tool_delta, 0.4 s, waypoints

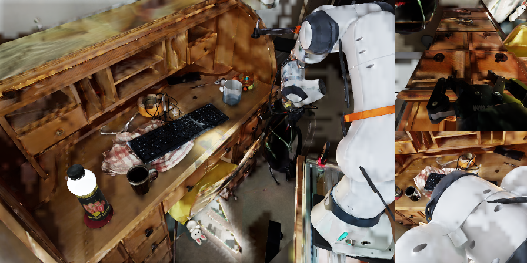R 337 823 966, -49 77 41, -65 0 -76, 88. Camera 750, 0 70 71, 100 0 0

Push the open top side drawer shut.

R488500508500500500500
